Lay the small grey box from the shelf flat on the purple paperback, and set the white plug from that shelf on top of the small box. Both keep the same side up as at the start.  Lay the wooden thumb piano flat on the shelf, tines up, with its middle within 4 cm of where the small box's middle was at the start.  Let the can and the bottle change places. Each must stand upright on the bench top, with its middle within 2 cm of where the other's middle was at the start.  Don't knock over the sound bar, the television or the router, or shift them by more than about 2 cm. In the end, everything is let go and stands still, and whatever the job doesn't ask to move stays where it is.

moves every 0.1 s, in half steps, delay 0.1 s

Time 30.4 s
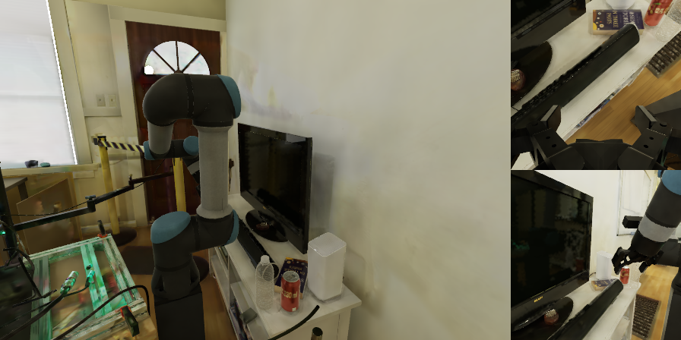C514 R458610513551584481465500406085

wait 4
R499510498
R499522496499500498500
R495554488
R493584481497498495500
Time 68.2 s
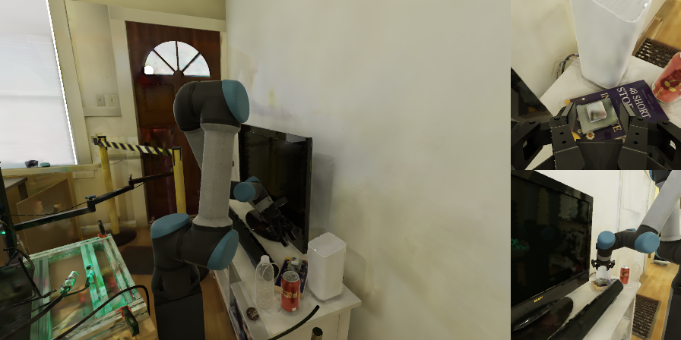C514 R537637475555572458440500420052

R488472513
R493484509
R498490508
R498494506
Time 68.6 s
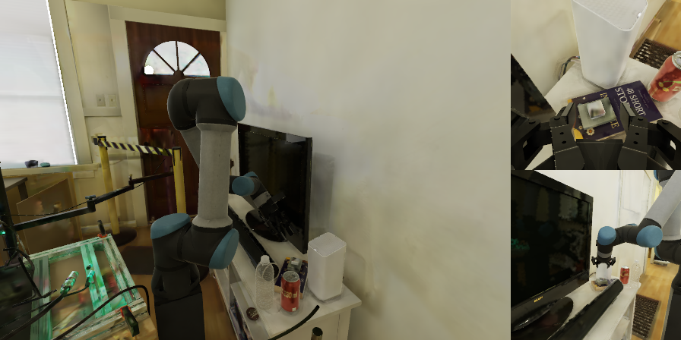C514 R535634476555572458440500420052

R498496506
R499496504
R499498504
hold
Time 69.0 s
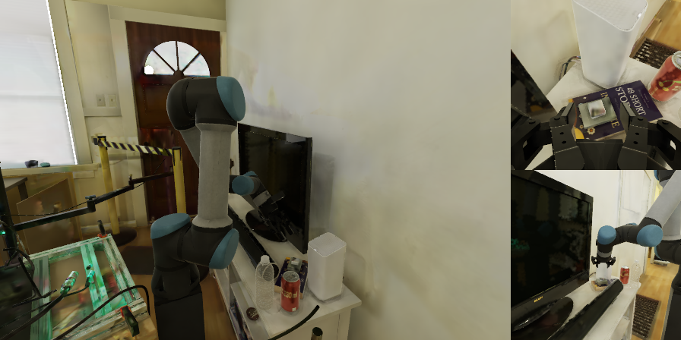C514 R535633477555572458440500420052

hold
hold
hold
hold
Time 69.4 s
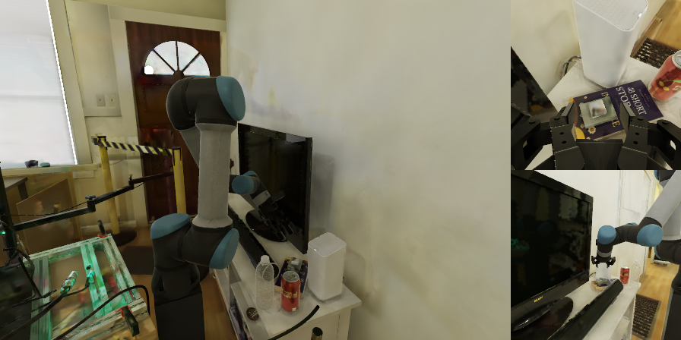C514 R535633477556572458440500420052

hold
hold
hold
hold
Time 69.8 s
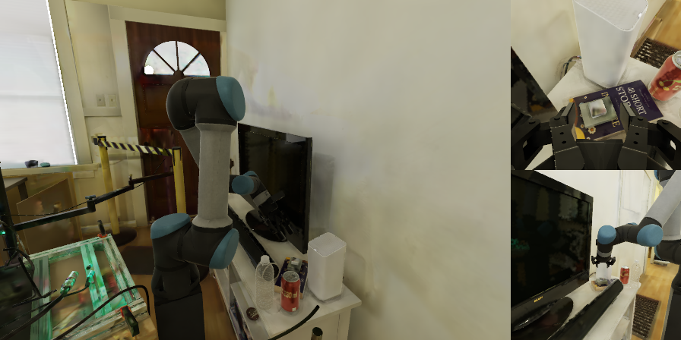C514 R535633477556572458440500420052

hold
hold
hold
hold
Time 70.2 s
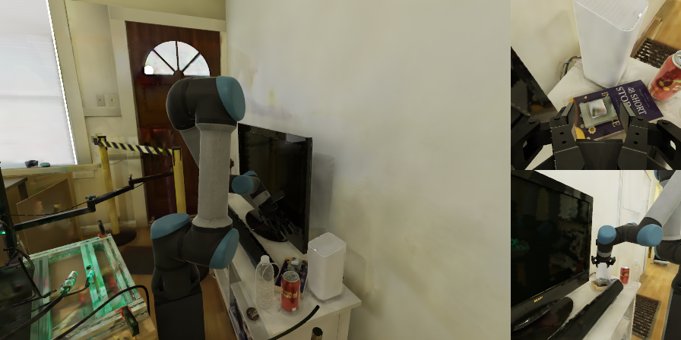C514 R535633477556572458440500420052

done
